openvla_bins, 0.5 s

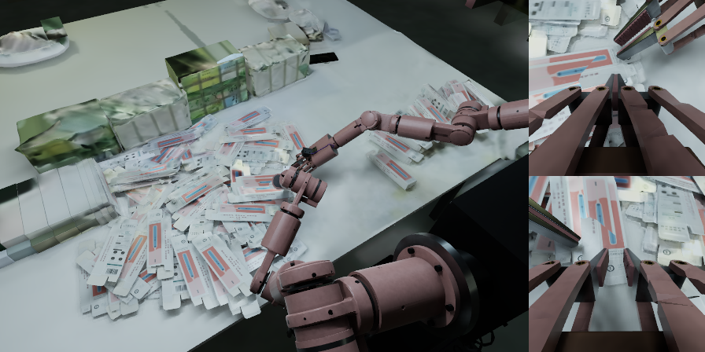R 93 -12 1225, -71 50 50, -9 -77 63, 21. L 73 33 1173, 3 9 100, 100 6 -4, 0. Camera 962, 0 -64 -77

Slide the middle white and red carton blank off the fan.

135 127 131 128 128 128 62 128 132 133 128 128 128 0
